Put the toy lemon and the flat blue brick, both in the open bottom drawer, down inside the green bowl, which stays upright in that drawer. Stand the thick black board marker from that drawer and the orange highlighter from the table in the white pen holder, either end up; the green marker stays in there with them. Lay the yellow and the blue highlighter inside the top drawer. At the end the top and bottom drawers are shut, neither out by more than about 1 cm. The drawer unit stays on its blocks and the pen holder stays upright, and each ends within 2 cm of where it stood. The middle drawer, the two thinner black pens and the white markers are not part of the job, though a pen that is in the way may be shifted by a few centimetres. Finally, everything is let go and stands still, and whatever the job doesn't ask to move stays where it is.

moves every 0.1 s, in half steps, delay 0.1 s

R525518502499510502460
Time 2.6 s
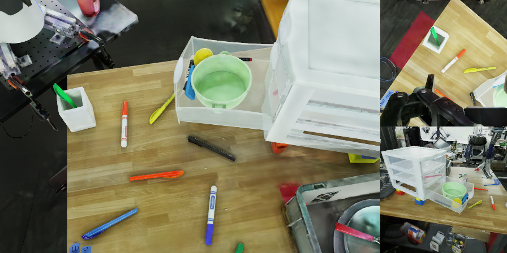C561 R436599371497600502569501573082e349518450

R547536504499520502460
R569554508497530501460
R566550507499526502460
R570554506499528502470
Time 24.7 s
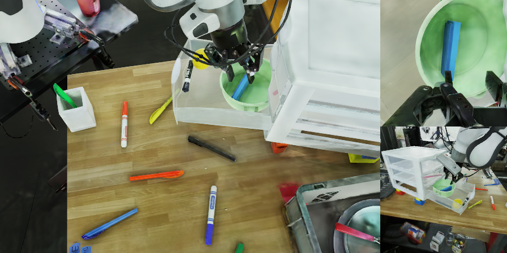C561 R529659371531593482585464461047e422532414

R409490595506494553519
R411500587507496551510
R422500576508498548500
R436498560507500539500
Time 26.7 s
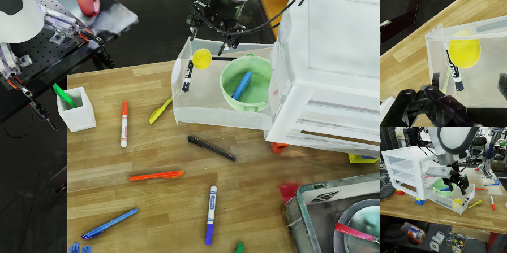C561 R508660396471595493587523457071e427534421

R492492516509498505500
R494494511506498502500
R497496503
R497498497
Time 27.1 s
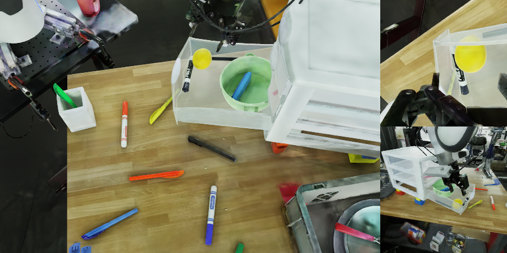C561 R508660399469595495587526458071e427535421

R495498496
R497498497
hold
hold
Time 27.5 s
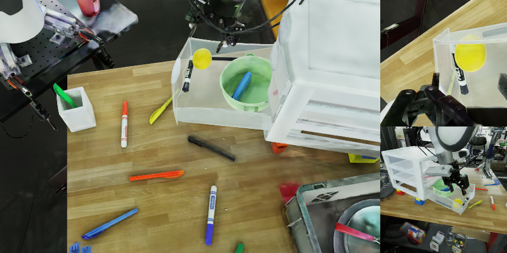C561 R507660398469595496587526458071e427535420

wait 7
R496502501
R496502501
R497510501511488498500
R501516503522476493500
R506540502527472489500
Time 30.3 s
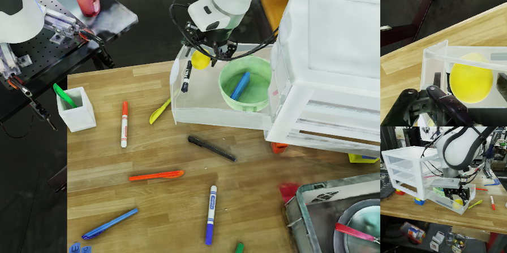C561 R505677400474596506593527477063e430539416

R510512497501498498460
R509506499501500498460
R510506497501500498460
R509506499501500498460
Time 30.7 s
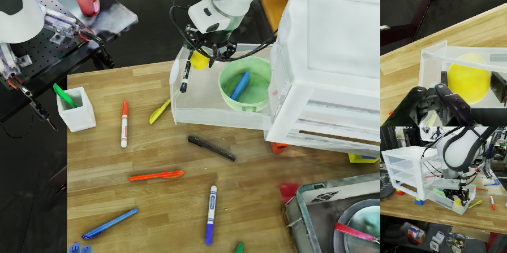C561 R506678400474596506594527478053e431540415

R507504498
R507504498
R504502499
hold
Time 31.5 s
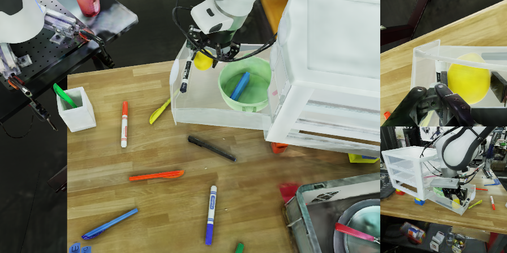C561 R509677399476597506594525478053e431540415

R493354489491478501490
R497376480487464500490
R498420471482454498490
R499454468479450499490
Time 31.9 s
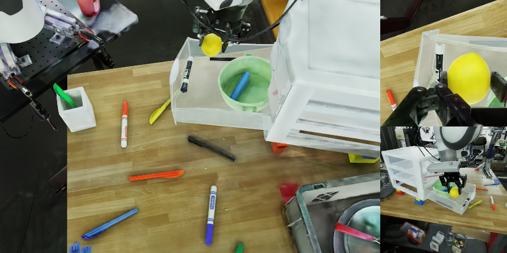C561 R513659397480598501597520488053e425534417

R501476467477448498490
R508484465476446496490
R510486465477446494490
R511488464475444493490
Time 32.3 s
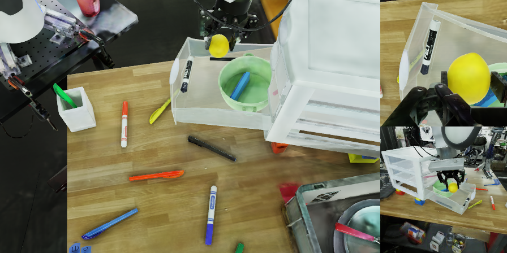C561 R517657391485598488598516511053e424533418

R509488463476444491490
R507488462476446491490
R507488462477446494490
R505488462477446494490
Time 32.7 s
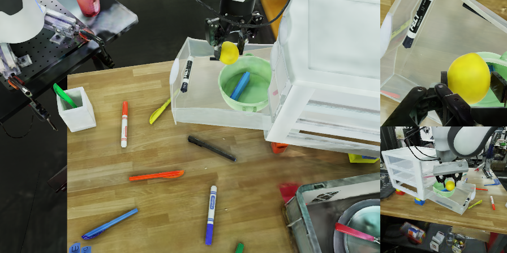C561 R523658386496597476593513536053e424533418

R507488462475446493490
R508490465476446491490
R508492465476446491490
R510494467477446492490
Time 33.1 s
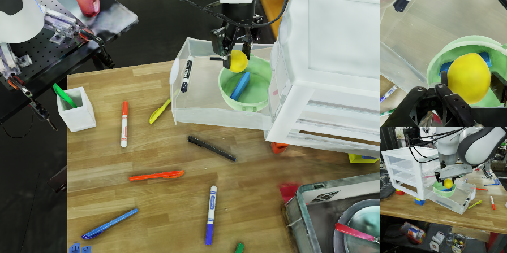C561 R529658380511593466579513560053e424533417

R509496469477448494490
R506498472481454495490
R503498480482460496490
R498496489488474498490
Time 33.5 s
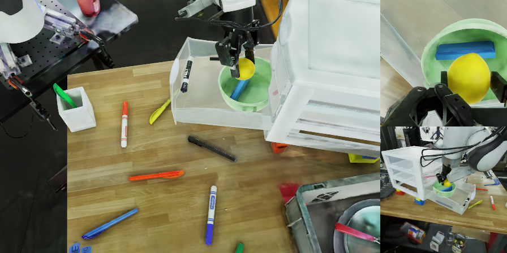C561 R532659375523590462565515574053e425534416

R496494492488478498490
R496492492488478498490
R499490491488478498490
R498492489488478498490
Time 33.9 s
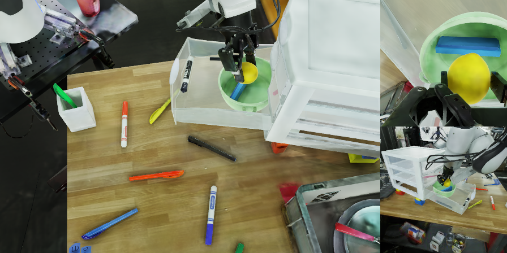C561 R534660373529588462556517581053e426535415

R500494489488478498490
R499492491490482498490
R495490496492490499490
R496486499494494500490
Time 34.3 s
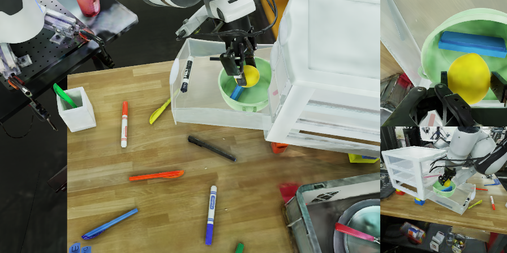C561 R534662371534586462549518585053e426536415

R496484501494496500490
R496484501494496500490
R496484499494498500490
R494484498
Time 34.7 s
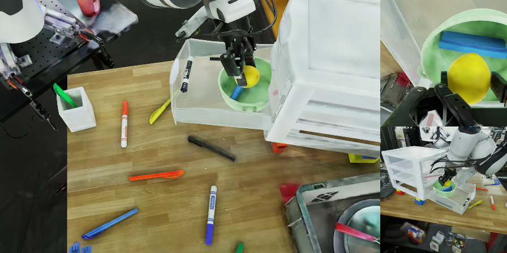C561 R535661372534586462547520586052e427536415

R496486501
R496488501
R493492502
R491496501
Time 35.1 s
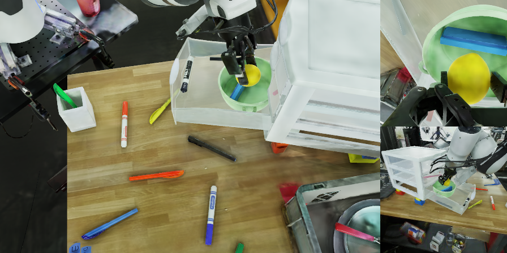C561 R535660371535585460547521586052e426535416

R489500500
R489502500
R491502501
R494502500
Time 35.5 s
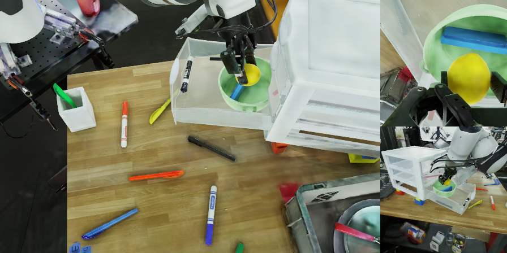C561 R535659371535585460547521586052e426535416

hold
hold
hold
hold
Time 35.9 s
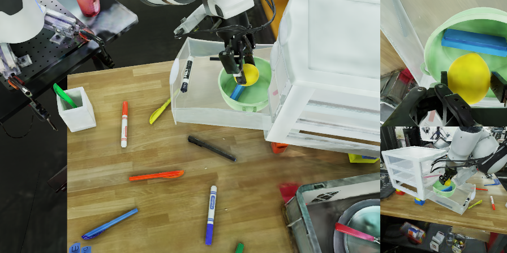C561 R534660372535585460547521586052e426535416

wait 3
R510516491
R518534479
R528546474
R536558470
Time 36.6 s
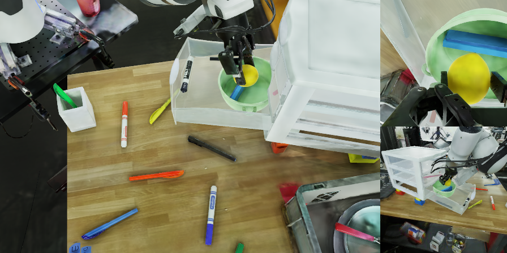C561 R533660371534585460548521585052e426535416

R546560474
R550558478
R548548483
R542546490
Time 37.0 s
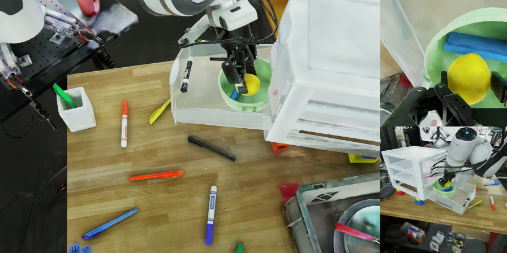C561 R537666368533585459548523585053e430540415

R532540493
R525536496
R520532499505498498514
R520526499505498498512
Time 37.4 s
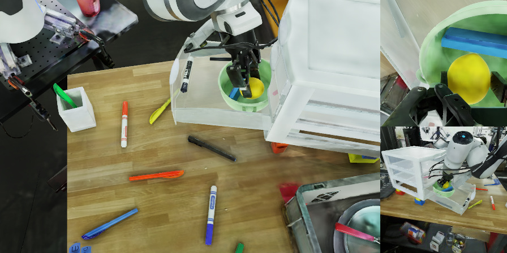C561 R538668367533585458548523585053e432542415

R522518497504498495512
R525514496504498495506
R520514497504498495500
R514512497
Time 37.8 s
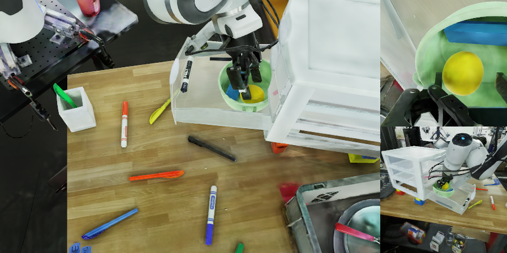C561 R539670367534585459548522585065e433543414

R507508498
R504502499
R501498503
R499496504
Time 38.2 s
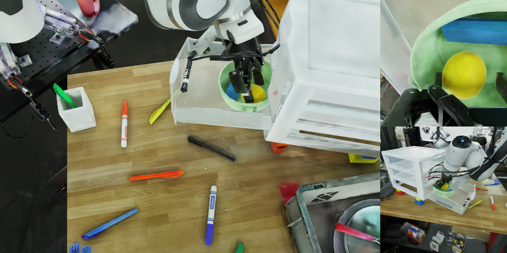C561 R541671367535585460548520586065e435545413

R497496503
R483476507
R469456508
R451434525501508504461
R433418540504516508461
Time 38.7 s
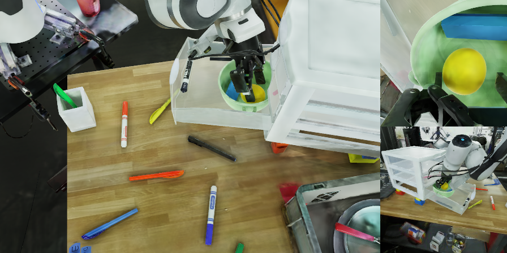C561 R541669367536585460548519585061e433543414

R419432547506530513464
R415452548508540520473
R414474544509544522483
R417490540511546523492
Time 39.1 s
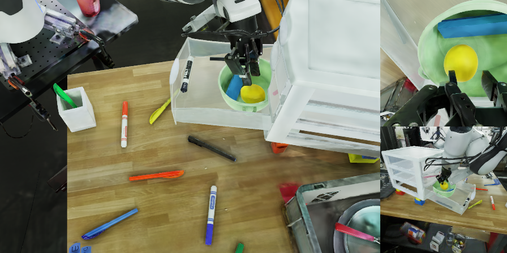C561 R535661372525588459563517576025e428537416

R421498535512546521500
R423498532512548521500
R426496529510550519500
R430492528510552519500
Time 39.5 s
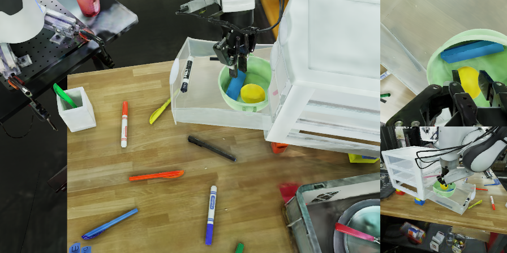C561 R528662377510592462576518563025e426535418

R435488528509552516500
R439488527509552516500
R439488527509552516500
R439488527511552517500
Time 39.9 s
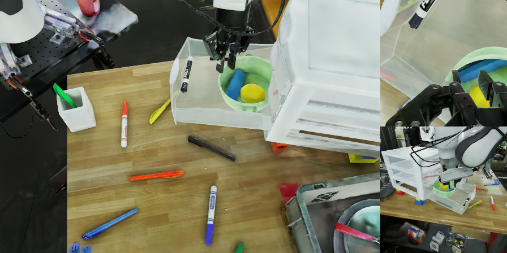C561 R520662380495594467588520543025e426534419

R440488530511552517500
R440488530511552517500
R442488532511552517500
R442490532514552515500
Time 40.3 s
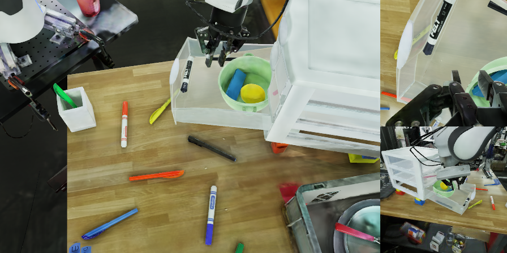C561 R512662385481596478596523517025e426534419

R444490531514550515500
R447492528512546513500
R453490524510538512500
R464490517507526509500
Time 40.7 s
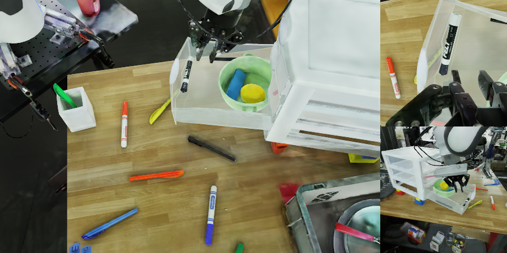C561 R507662388474596489596526499025e426534419

R467490516505522508500
R467488516505520508500
R464488519507522511500
R464486519507522511500
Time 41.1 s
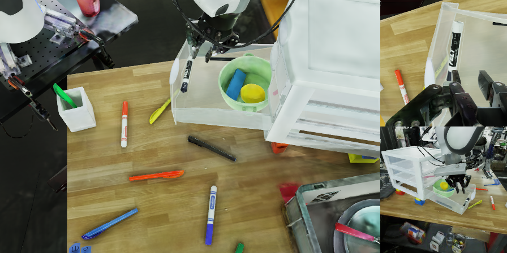C561 R505662390472596495595528489025e425534418

R464486519507522511500
R469486516505516508500
R473484511504512508500
R475484510504508508500
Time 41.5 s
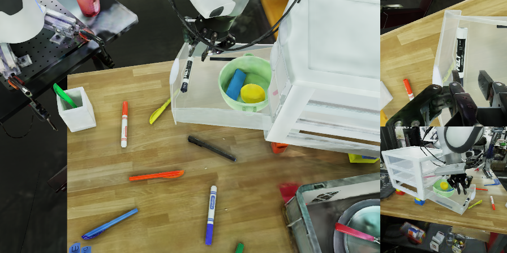C561 R503662391470595500594530482025e425534417

R478484509502504507500
R478484509502504507500
R478484509502502507500
R483486507
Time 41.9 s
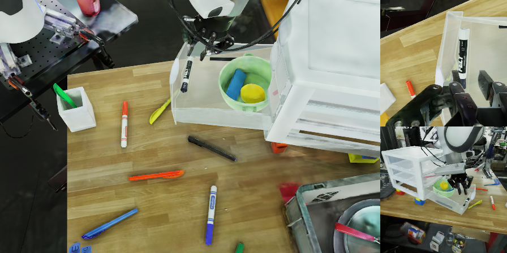C561 R502662392468595501593531481025e425534417

R488490504
R493494502
R496500501
R496502501
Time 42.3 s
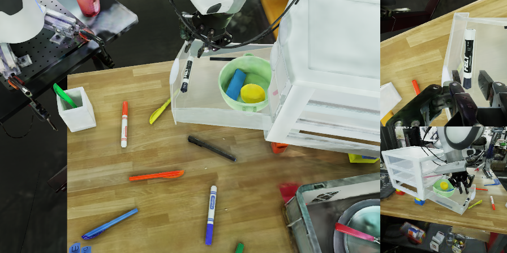C561 R500660392466594502592533480025e424533417

R497504501
R497504501
R497504501
hold
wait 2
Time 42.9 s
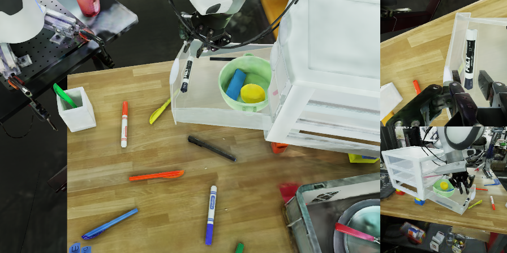C561 R500660392466594502592534480025e424533417

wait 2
R500530500
R497560501499498497500
R500560500
R498572499
R499574497499496497500
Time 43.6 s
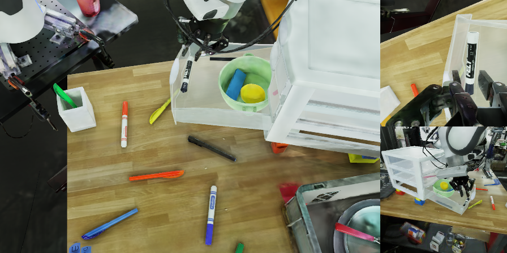C561 R498665393466594502592533481025e425534417

R501572496
R500568494
R503554492
R499544491
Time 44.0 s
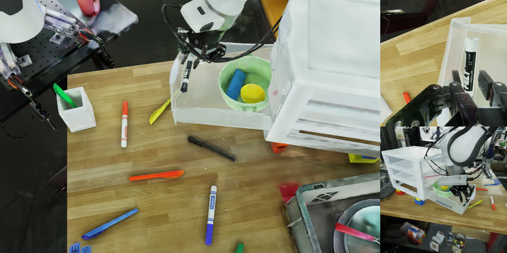C561 R498675394468595502593532481025e428537416

R499538491
R496536492
R496530492
R495526492
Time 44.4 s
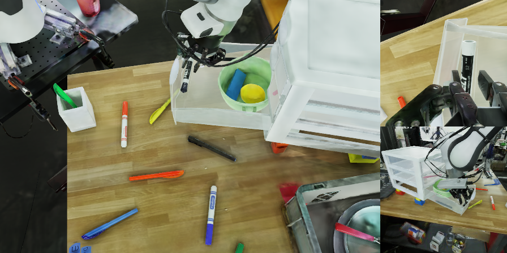C561 R498678394469595502593531482025e430539416

R502522490489498494500
R508518490480496484500
R513516488470494477500
R514506490466494471500
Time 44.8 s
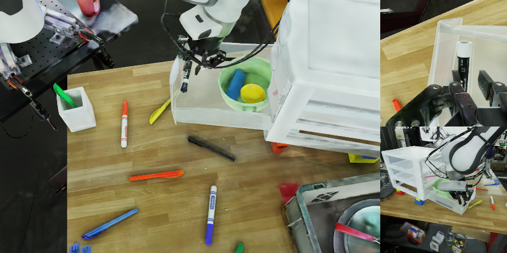C561 R500681393474597497595525480025e430538417

R515500493465494468500
R510496495465492468500
R504494495476494479500
R501498496482494485500
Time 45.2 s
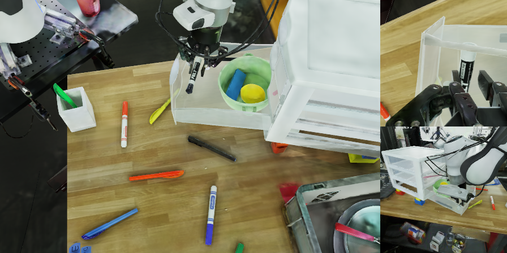C561 R504681392488598483597508479025e428536421

R501502496486496491500
R502506494488496493500
R501506496491496497500
R499506497492496497500
